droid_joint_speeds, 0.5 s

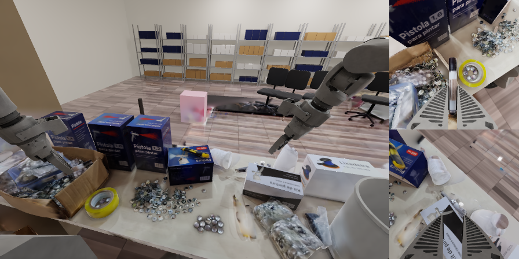R joints 36 -72 -122 -102 86 -64 13, 304 -326 228, 29 18 -94, 54 -84 1, 44. L joints -68 81 168 -90 -41 38 -57, 218 508 190, 18 -17 -97, -70 -71 0, 17. Base. Camera -229 25 635, 86 -1 -51, 0 -100 1

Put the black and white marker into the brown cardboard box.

[0.00, 0.00, 0.00, 0.00, 0.00, 0.00, 0.00, 0.63, 0.08, 0.01, 0.00, 0.39, 0.10, -0.34, -0.20, 0.90, 0.000, 0.000, 0.000]
